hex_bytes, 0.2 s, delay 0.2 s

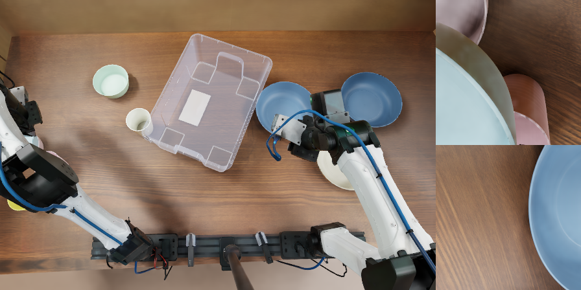R 204 737 248, -20 93 29, 35 -21 91, 40. L -512 733 269, -17 98 -10, 88 19 43, 3. Camera 898, 0 95 30, 100 0 0

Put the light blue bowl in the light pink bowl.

7F87FD8287D675576698B87D7C58B07FC7E7808FFF
